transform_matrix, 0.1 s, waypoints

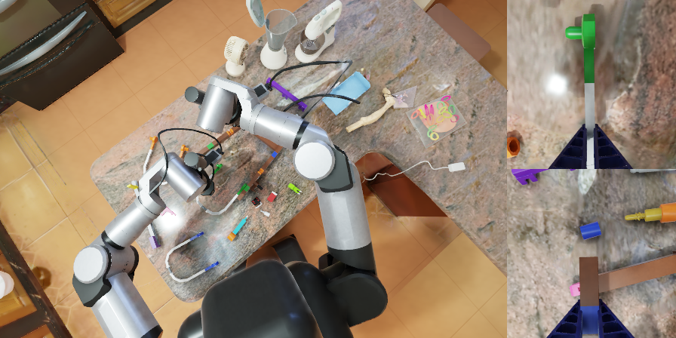R 516 -214 128, 13 -40 -91, -98 -20 -5, 14. L 394 24 48, 5 -10 -99, -90 -43 0, 8. Camera 223 -84 960, 15 -7 -99, -43 -90 0
right matrix: 0.163 -0.978 0.131 0.516 -0.893 -0.202 -0.402 -0.214 0.420 -0.051 -0.906 0.128; gripper: 0.014
left matrix: 0.425 -0.903 0.054 0.394 -0.898 -0.429 -0.102 0.024 0.115 -0.005 -0.993 0.048; gripper: 0.008

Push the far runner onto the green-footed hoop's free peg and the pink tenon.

right matrix: 0.231 -0.959 0.166 0.527 -0.878 -0.279 -0.388 -0.200 0.418 -0.056 -0.907 0.121; gripper: 0.000
left matrix: 0.423 -0.905 0.053 0.394 -0.899 -0.426 -0.103 0.023 0.116 -0.003 -0.993 0.048; gripper: 0.000
